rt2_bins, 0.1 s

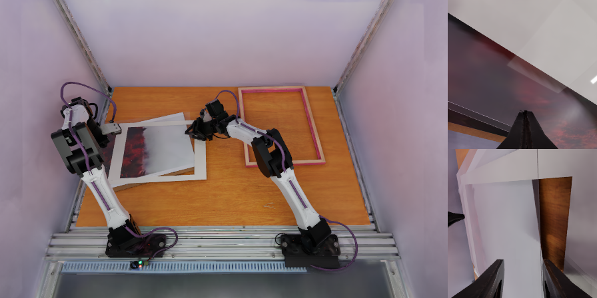R 463 145 32, 10 82 -57, 1 -57 -82, 29. L 410 516 21, 1 0 -100, -81 -59 -1, 0. Camera -163 4 967, 51 -1 -86, 0 -100 1

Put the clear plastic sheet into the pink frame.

0 129 128 128 130 128 128 173 128 128 128 128 128 128 255
